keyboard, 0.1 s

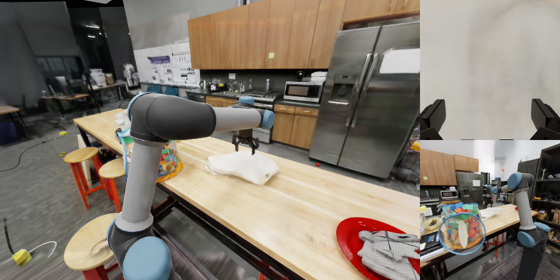R 167 477 823, 0 100 -1, 85 0 -53, 85. Camera 588, -3 43 90, 100 6 0

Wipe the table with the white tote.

> x1
